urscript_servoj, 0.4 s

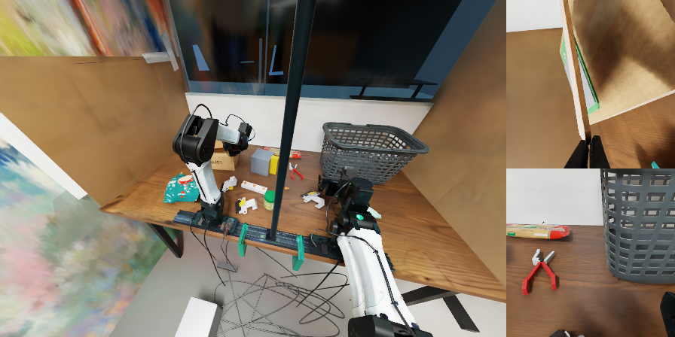R joints -2 2 3 -11 -6 2, 238 -237 184, 99 6 -16, 6 -100 -2, 110. L joints -10 87 54 -18 -53 49, 373 328 194, 51 73 -46, -32 -34 -88, 4. Camera -296 9 621, 76 17 -63, 22 -98 0
servoj([-0.0295, 0.0283, 0.0592, -0.1900, -0.0962, 0.0354]) # right
rq_move(0) # right
servoj([-0.1696, 1.5159, 0.9470, -0.3153, -0.9201, 0.8505]) # left
rq_move(245) # left

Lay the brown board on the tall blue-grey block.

servoj([-0.1729, 1.4797, 0.9860, -0.3242, -0.9339, 0.8447]) # left
rq_move(255) # left
